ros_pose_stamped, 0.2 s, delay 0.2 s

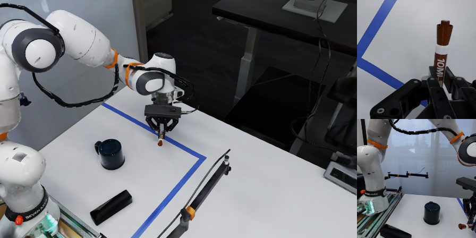R 509 -159 127, -21 -8 -98, -52 85 4, 17. Camera -149 -704 1045, 59 41 -70, 57 -82 0
pose: {position: {x: 0.5087, y: -0.1589, z: 0.1267}, orientation: {x: 0.273, y: -0.956, z: 0.011, w: 0.111}}
gripper: {position: 0.0170}

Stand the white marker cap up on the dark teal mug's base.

pose: {position: {x: 0.4817, y: -0.1344, z: 0.1716}, orientation: {x: 0.248, y: -0.920, z: 0.073, w: 0.294}}
gripper: {position: 0.0000}
